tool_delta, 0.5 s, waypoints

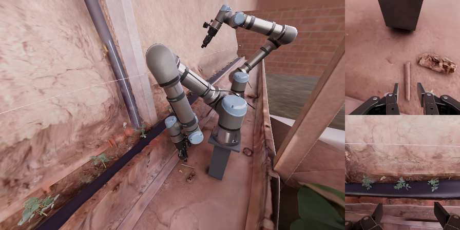R 282 70 1350, -42 88 23, 47 -1 88, 88. L 98 719 636, 35 93 -11, -29 -1 -96, 37. Camera 690, 0 50 86, 100 0 0

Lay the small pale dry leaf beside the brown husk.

L453375399495480470499
